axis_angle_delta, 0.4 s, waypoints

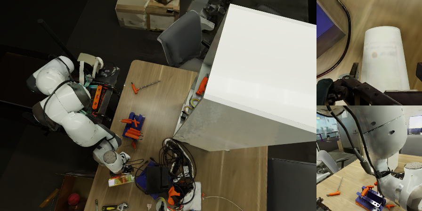R 481 -432 60, 14 -31 -94, -89 -45 1, 82. Camera 681 -255 1271, -8 29 -95, 96 27 0

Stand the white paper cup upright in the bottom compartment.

position: 0.6 -0.8 -1.9; rotation: -0.79 -0.34 0.51 0.3
